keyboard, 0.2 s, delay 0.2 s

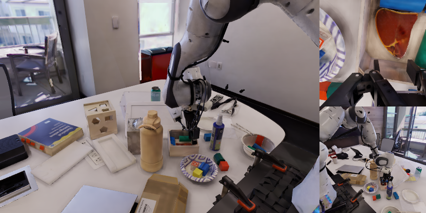R 166 583 773, 11 99 -9, -16 11 98, 46. Camera 639, 1 47 88, 100 -2 0

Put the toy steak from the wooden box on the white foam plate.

> f2
